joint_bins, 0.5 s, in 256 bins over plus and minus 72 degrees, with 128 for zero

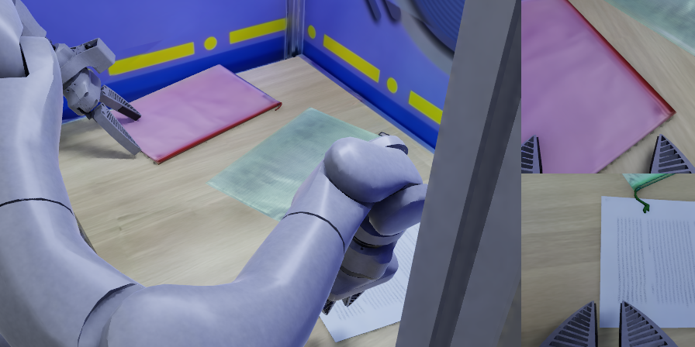R joints -57 -76 -8 -129 8 -37 64, 373 -234 68, 10 34 -93, 99 -7 8, 25. L joints 112 19 -39 -139 -14 42 -37, 263 386 22, 58 -20 -79, -31 -95 1, 118. Camera -5 -750 788, 35 71 -61, 90 -44 0

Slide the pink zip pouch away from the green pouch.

128 128 128 128 128 128 128 51 128 130 127 131 128 126 125 251
